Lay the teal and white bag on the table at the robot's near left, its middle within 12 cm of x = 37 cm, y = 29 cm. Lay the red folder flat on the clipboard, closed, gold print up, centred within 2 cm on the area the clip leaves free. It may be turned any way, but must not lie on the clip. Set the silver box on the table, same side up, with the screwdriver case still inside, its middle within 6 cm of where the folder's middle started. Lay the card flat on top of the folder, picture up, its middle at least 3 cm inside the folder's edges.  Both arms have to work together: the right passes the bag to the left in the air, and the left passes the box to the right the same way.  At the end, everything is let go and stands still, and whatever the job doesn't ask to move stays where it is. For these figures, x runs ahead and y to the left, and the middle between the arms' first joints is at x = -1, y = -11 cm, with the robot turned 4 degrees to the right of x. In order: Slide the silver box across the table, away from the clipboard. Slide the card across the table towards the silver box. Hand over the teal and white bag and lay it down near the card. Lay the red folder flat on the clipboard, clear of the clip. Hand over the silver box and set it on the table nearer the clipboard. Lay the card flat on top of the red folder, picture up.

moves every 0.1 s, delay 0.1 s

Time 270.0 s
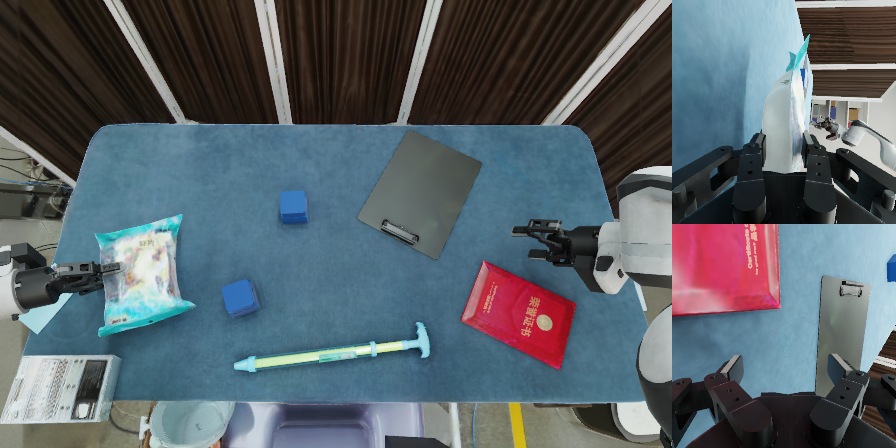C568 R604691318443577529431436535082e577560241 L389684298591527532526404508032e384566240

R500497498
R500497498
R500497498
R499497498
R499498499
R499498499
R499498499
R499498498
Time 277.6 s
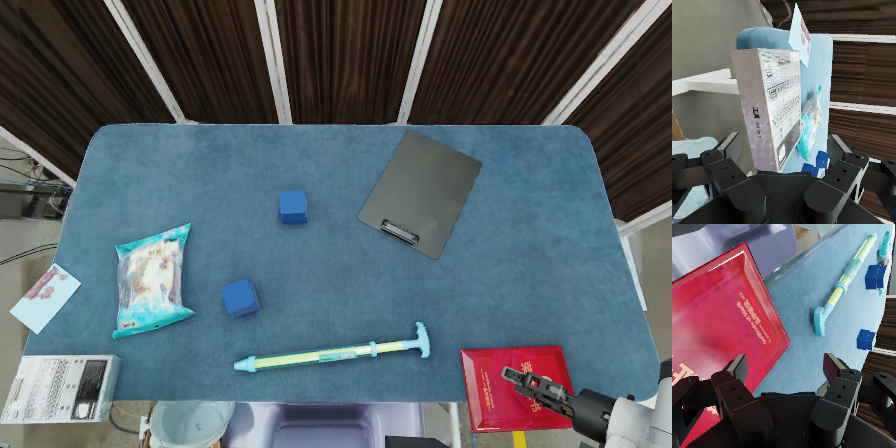C568 R586690246436565541442424531073e575543206 L362687218517544588508410543084e386550199

R518499461508527508500 L500498501
R519500460508527509494 L500498501
R519503459507525508500 L500498501
R516505468504518506500 L500498501
R515507471503515506500 L500498501
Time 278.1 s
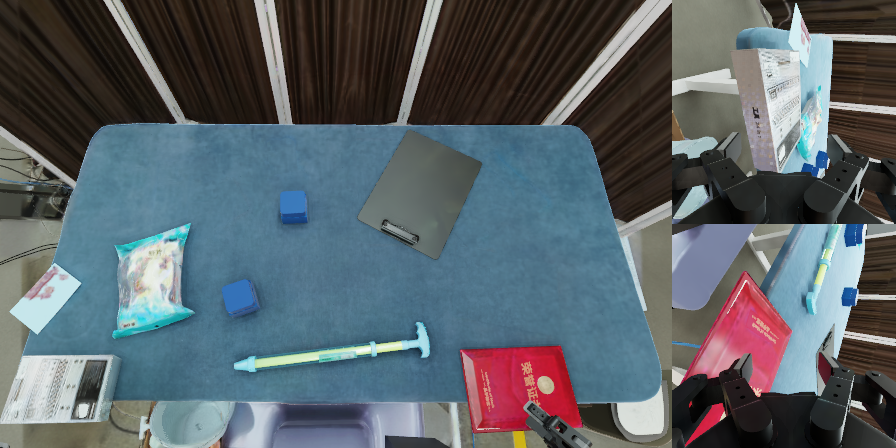C568 R591688232448554567462416538065e580543200 L362687218517544588508410543084e386550199

R513507475502513506500 L500498501
R514507476502512505500
R515508477502511504500
R515508478501510503495
R514508481501508503495 L502500500
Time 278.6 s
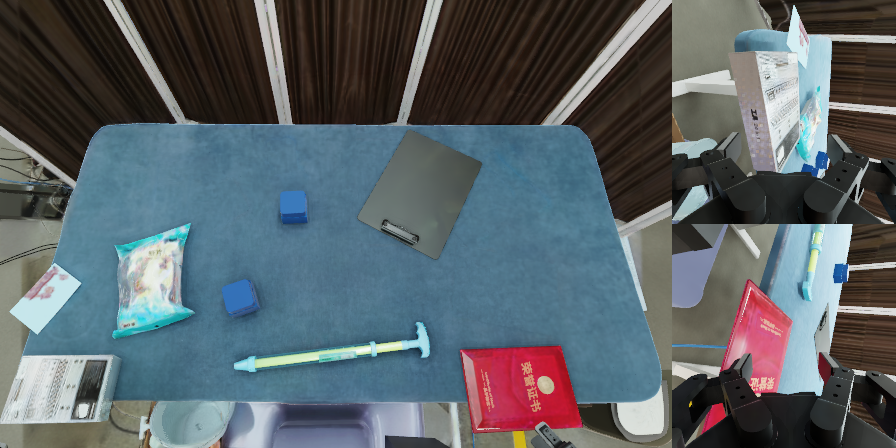C568 R593688225456548576473412540065e586546199 L361686218517544588508410543084e386550199

R513507483501507503500 L502500500
R512507484501506503500
R512507484500505502500
R511507486500504502500
R510507487500503501500
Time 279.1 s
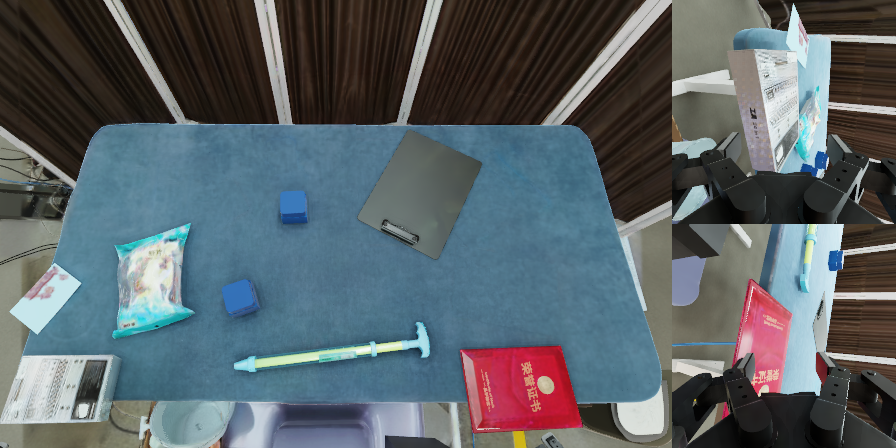C568 R595688221462544581480410540060e590548198 L362686218517543589508410543084e387550199

R510507488500503501500
R509507489
R509507490
R508507491
R508507492
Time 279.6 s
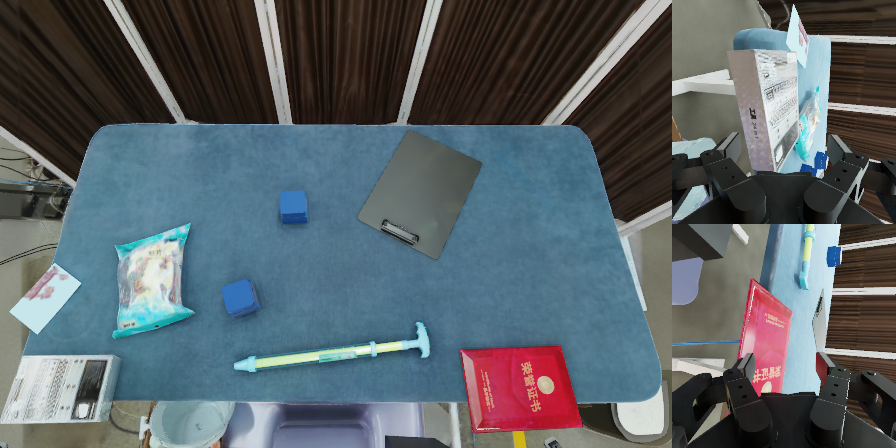C568 R596688219464543582481410539060e592549198 L362686218517543589508410543084e387550199

R508506493
R508506493
R507506493
R504505495
R501504497
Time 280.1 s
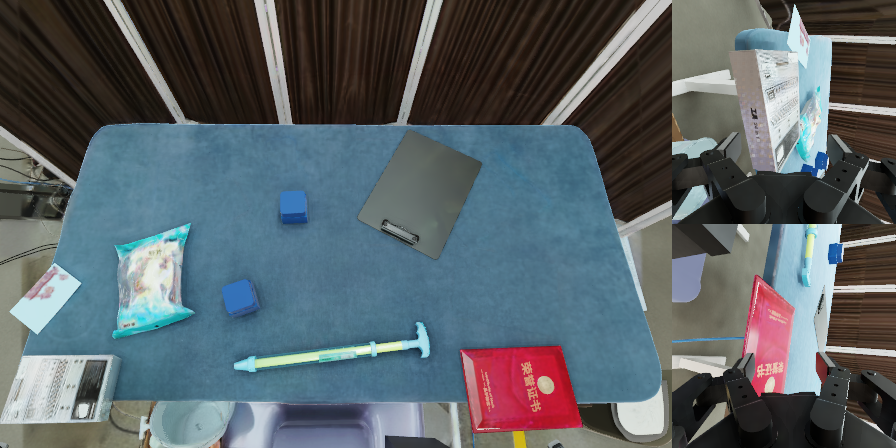C568 R598689218465544583482410540060e594550199 L362686218517544588508410543084e387550199

R499502499
hold
R499499502
R500498502
R500498502
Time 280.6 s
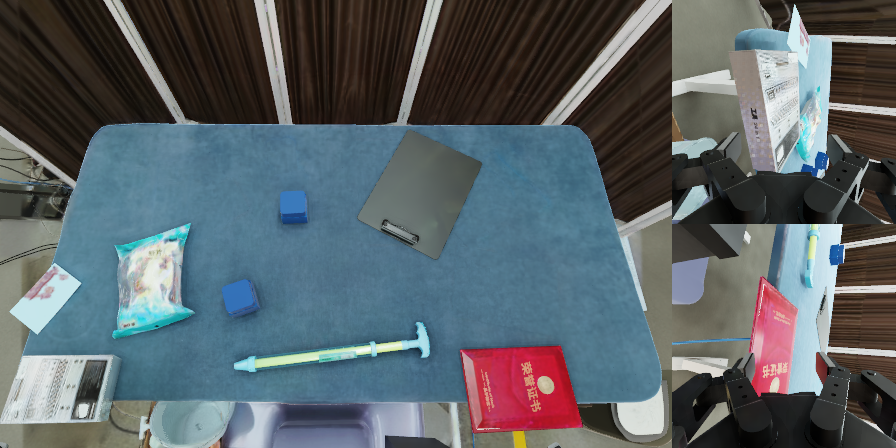C568 R598690217464544582482410540060e596551201 L362686218517544588508410543084e387550199

R500498502
R500498501
R500498501
R500498501
R500498501
R500498502
R500498502
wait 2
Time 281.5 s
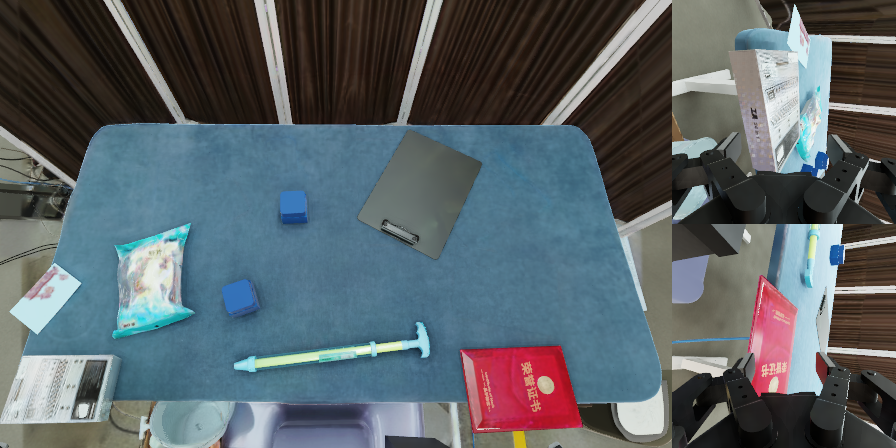C568 R598690217464544582481410540060e596551201 L362686218517544588508410543084e387550199

hold
hold
hold
hold
R500502498
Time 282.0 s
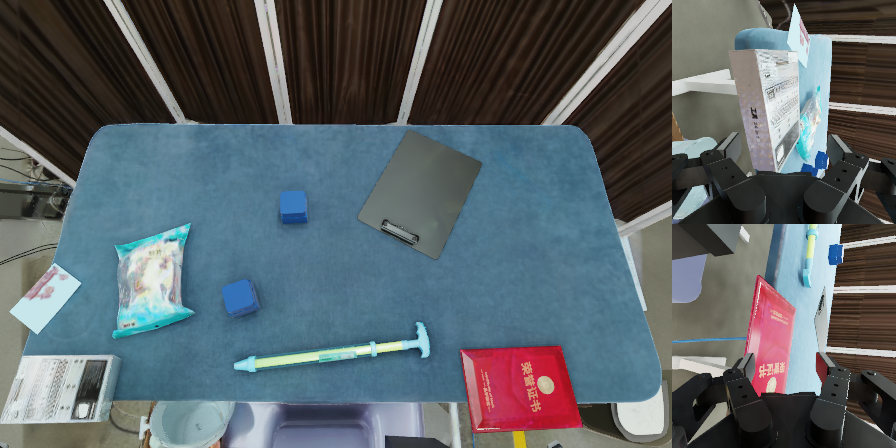C568 R598689218464543583482410539060e595551201 L362686218517544588508410543084e387550199

R500502498
R502504498501500501500 L500503500502500500500
R503507498503500502500 L500506499504500499500
R507515496509500504500 L500514498510500498500
R510523495514500507500 L500522497516500497500
R512534493520499509500 L498533496522500496500
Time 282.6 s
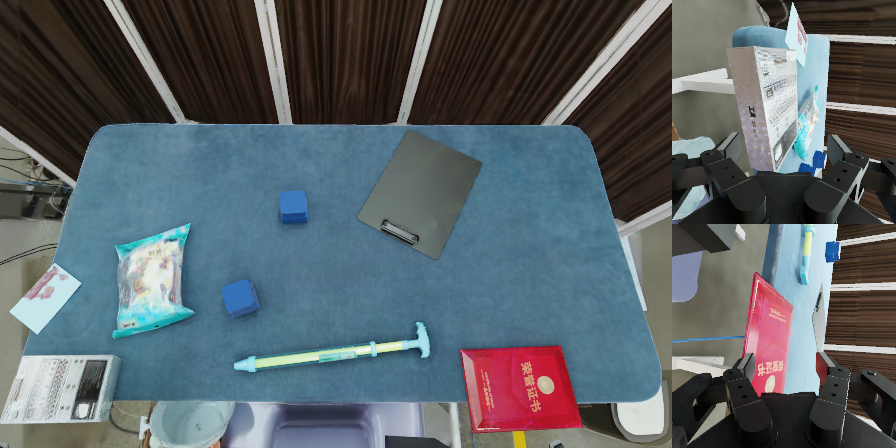C568 R599689218465540584484408537060e599554200 L363686218517540590507409540084e384552198

R511544492523498510500 L495543495526500496500
R506548496525497511500 L495548499527500495500
R501549500526498511500 L495549504528500495500
R495542510523498509500 L497543514524499496500
R492534517519499507500 L497535521520499498500
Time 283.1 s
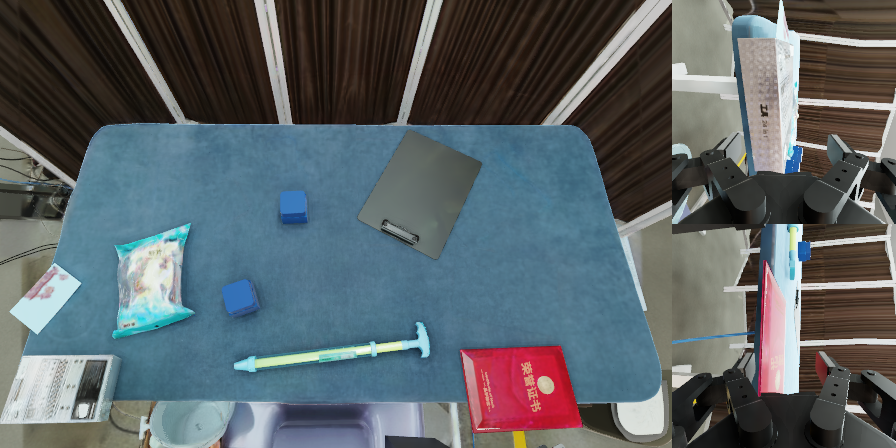C568 R602699217461516591495401515060e621576199 L364695218520515597501401515084e363572195

R489522525514499504500 L498524529514498500500
R489512531510499501500 L499514535510498501500
R491505530507500500500 L498506533507498502500
R492502526505500499500 L498503530506498502500
R493501518504500499460 L498502521504497502460
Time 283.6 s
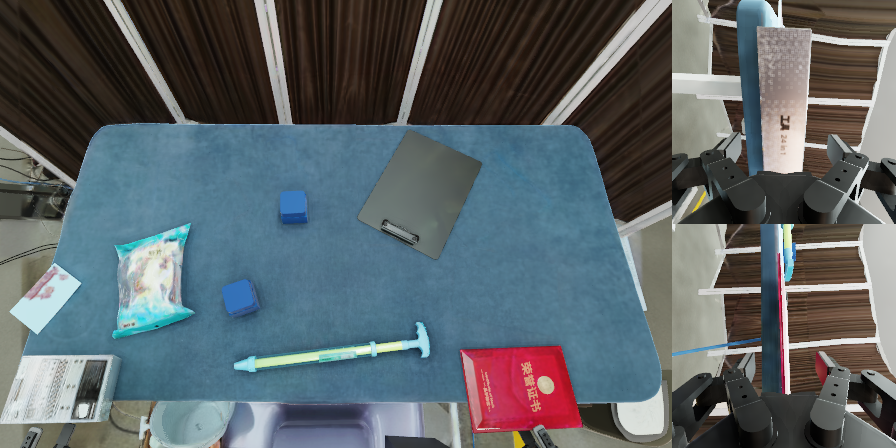C568 R599706225460503592501400504060e629591200 L365701226521503598498400504084e354585194

R494501512503500499460 L499503515503496502460
R495501507503501498460 L499502509503496502460
R497501504502501498460 L499500506503496502460
R497497503502501498461 L498491506503496502460
R497492503502501498469 L498482507503496502460
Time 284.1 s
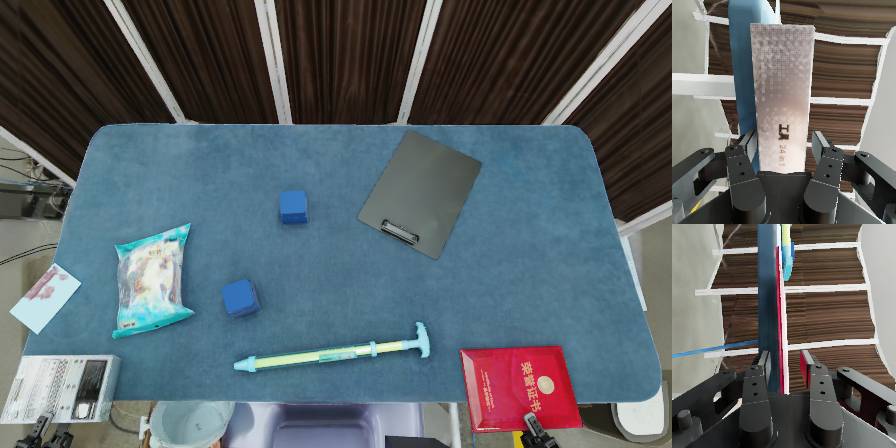C568 R597705229459502591501400502026e628590202 L365701231522502597498400503051e355584197

R498479506502501498478 L497467512503496502460
R499467508502501498487 L497453517503496502460
R499455516502500498494 L499444526503499501461
R498446523502499499494 L500439533503501501461
R496448533501497499494 L503441539503505501490
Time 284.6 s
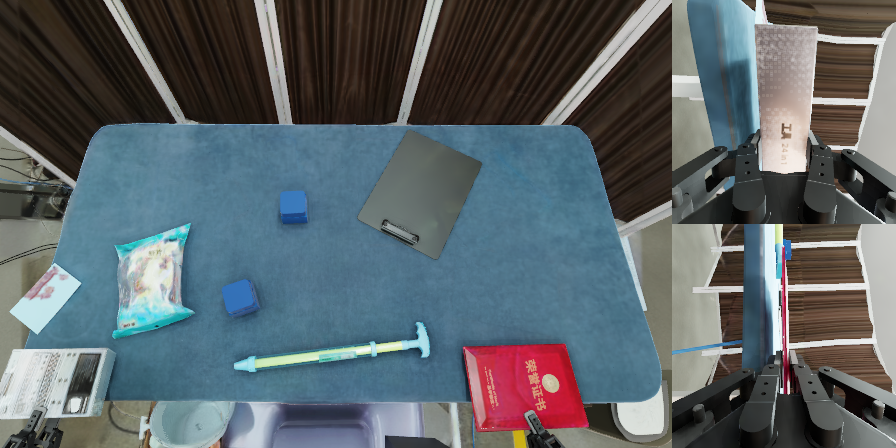C568 R597699231460502592500400502006e625584203 L365692234522502597499400502039e360576199

R494453540500496499494 L506447542502509501490
R494467532500497499494 L506462531501507500490
R491480535499495498494 L508467531501510500490
R489489538498493498494 L510469531502513500490
R488494544497491498494 L513467534502516500490
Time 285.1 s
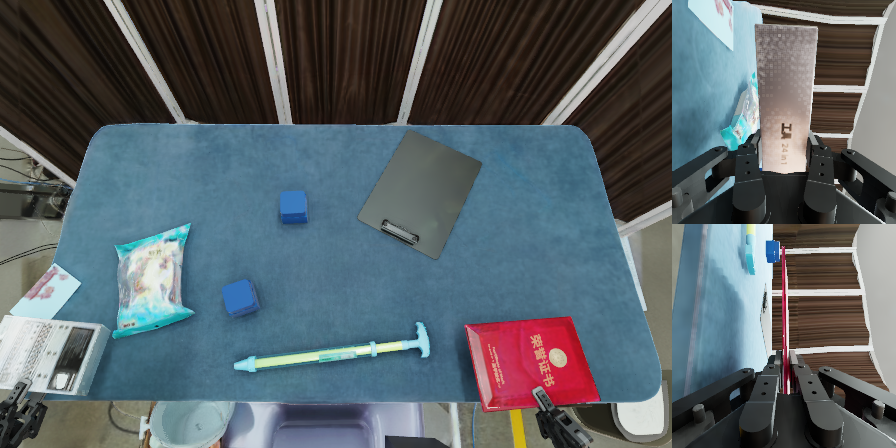C568 R596687242455503589498400503006e615569208 L367678246533502594500400502039e371562205

R486496548496489498494 L514466538502518500490
R486495551496488498494 L517468538502518500490
R486495551496488497494 L520472536502518500490
R486494550497488497494 L527479532502517499490
R488495549497489497494 L533486528502516499490
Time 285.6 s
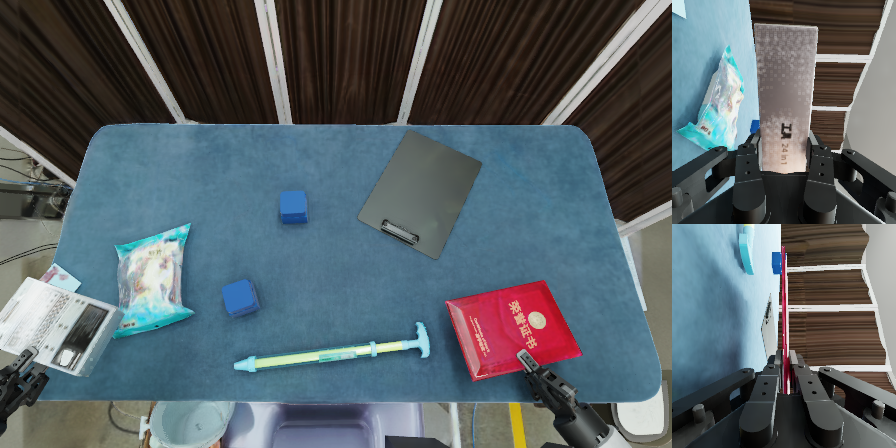C568 R591686259444509582495400508006e607564216 L373668258553502585500400502039e379556210

R489495549497489497494 L537491526502515499490
R491497549496489497494 L541493525502514499490
R491497550496488497494 L544494524502513499490
R491497550496488498494 L545493524502513499490
R491497551497488498494 L545492524502513499490
